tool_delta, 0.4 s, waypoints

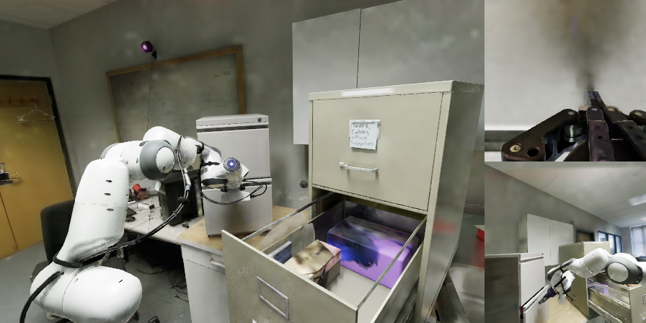R -75 452 1183, -5 64 76, -100 -1 -6, 0. Camera 744, -1 23 97, 100 6 0

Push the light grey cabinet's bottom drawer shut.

R473495526501497500499
